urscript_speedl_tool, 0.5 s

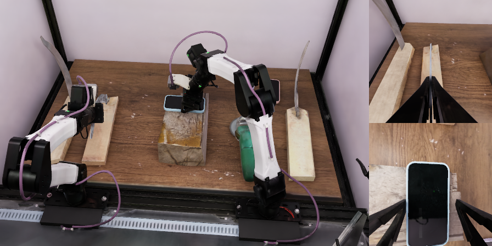R 2 926 1056, -43 89 17, 8 -15 99, 88. L -320 908 984, 2 58 81, 100 -1 -2, 3. Camera 1045, 0 70 71, 100 0 0

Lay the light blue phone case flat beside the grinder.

speedl(in_tool([-0.003, -0.010, 0.005, 0.12, 0.01, 0.06]), a=5) # right
rq_move(155) # right
speedl(in_tool([0.104, -0.001, 0.012, -0.01, -0.67, 0.00]), a=5) # left
rq_move(255) # left
